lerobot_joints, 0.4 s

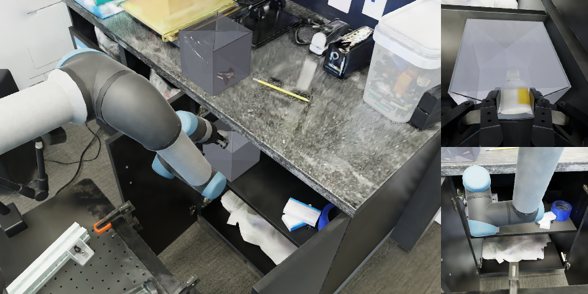R joints -169 9 57 -197 -86 -175, 770 302 162, 63 19 -76, -16 98 11, 38. Camera 156 -459 1179, 43 52 -74, 78 -63 0
{"j1.pos": -169.1, "j2.pos": 9.4, "j3.pos": 56.9, "j4.pos": -196.9, "j5.pos": -86.5, "j6.pos": -175.0, "grip.pos": 45}

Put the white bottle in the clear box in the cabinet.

{"j1.pos": -169.1, "j2.pos": 9.4, "j3.pos": 56.8, "j4.pos": -196.9, "j5.pos": -86.5, "j6.pos": -175.0, "grip.pos": 63}
